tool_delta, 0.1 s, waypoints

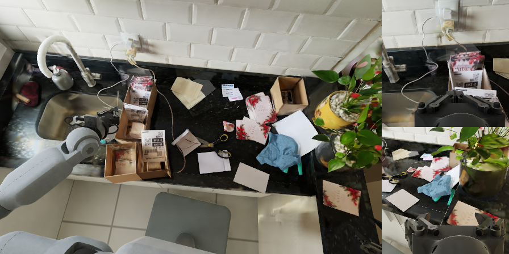R 586 798 -21, -22 60 77, 97 3 26, 89. L -321 822 436, 6 60 80, 99 6 -13, 3. Camera 1198, 0 92 39, 100 0 0

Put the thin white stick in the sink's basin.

L481438503502496493498
